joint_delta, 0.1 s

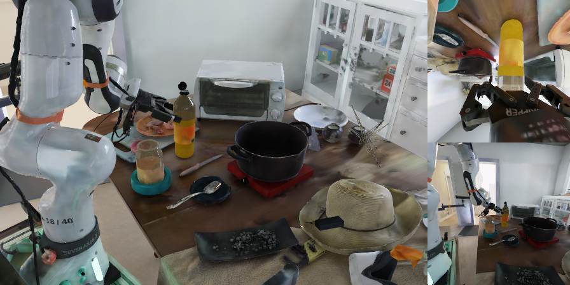R joints 28 16 14 -131 -87 115 141, 532 217 167, 72 -52 -46, 59 81 -1, 89. Camera -273 -697 763, 63 59 -50, 68 -73 0

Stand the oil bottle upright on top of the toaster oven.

R486515488519477529494500
